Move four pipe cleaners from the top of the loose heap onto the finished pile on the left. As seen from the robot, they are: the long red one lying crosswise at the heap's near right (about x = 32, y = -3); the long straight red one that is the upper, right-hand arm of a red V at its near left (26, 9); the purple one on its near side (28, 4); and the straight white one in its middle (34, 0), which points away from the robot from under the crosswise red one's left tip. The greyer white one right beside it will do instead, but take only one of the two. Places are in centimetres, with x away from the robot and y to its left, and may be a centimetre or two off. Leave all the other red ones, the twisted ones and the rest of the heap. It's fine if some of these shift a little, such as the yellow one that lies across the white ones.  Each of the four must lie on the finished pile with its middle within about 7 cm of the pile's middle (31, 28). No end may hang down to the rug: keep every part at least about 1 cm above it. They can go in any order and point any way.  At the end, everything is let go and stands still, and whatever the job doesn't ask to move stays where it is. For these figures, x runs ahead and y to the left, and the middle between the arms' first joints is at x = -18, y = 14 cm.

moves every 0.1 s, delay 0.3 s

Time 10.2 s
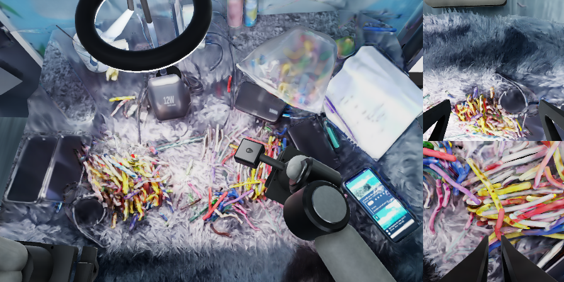C567 R521660292478597509545502589012e557601206 L434634252502600503400501507089e370564198

R501508502
R500511501
R498512500
R497511500
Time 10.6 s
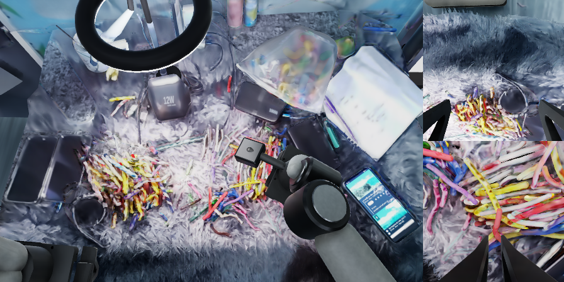C567 R522661293479597510545501589012e557601206 L434634252502600503400501507089e370564198

R496509501
R497507500
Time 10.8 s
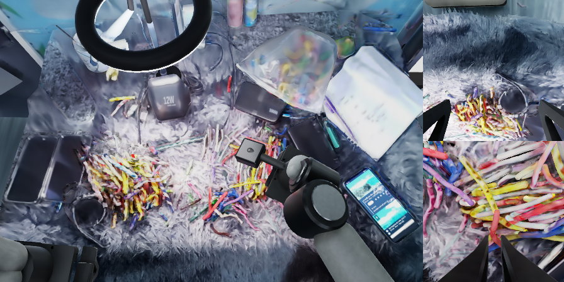C567 R522663293478597509545501589012e556602206 L434634252502600503400501507089e370564197

R497506499
R498504499
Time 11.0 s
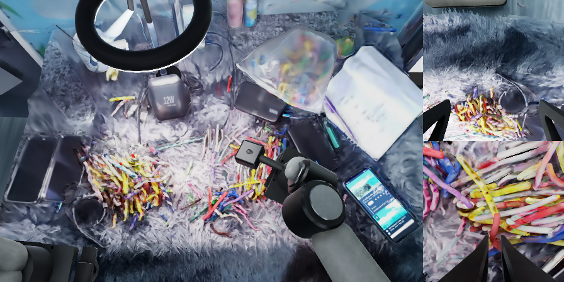C567 R521665293478597510545501589012e555603206 L434634252502600503400501507089e370564197

R499502499
hold
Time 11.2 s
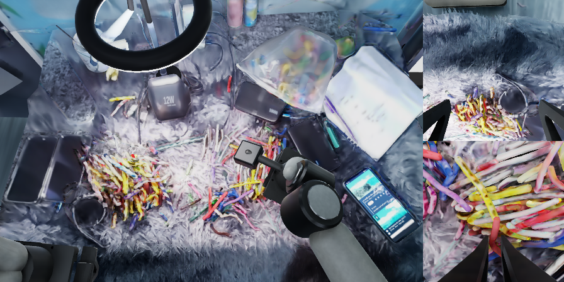C567 R521666293478597510545501589012e555604206 L434634252502600503400501507089e370564197

hold
R499501500500500500488
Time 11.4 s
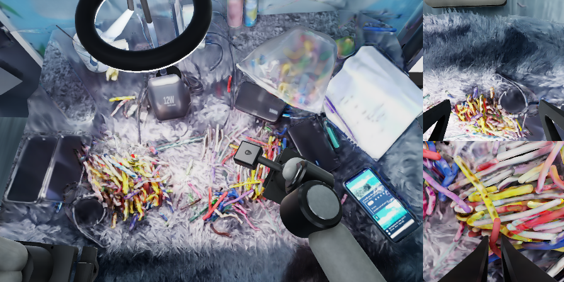C567 R521666293478597509545501589012e555604206 L434634252502600503400501507089e370564197

R499501500500499500488
hold
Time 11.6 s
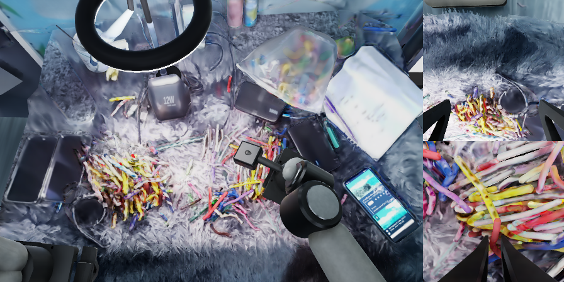C567 R521666293478597509545502589012e555604206 L434634252502600503400501507089e370564197

hold
hold
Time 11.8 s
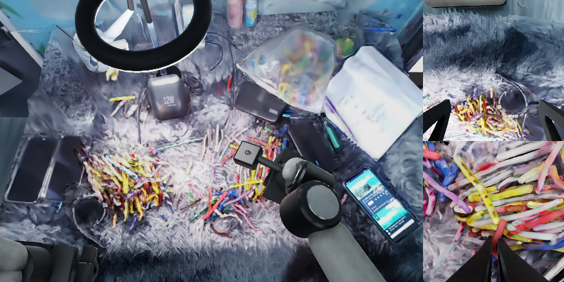C567 R521666293478597510545501589005e555604206 L434634252502600503400501507089e370564197

R500498499
R499496499
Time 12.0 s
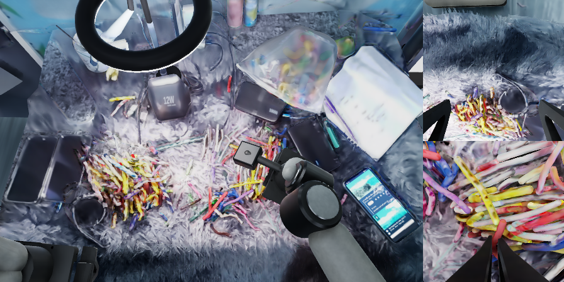C567 R521666293478597510545501589005e555604206 L434634252502600503400501507089e370564197

R500492500
R499487501
R500486499
R502485500
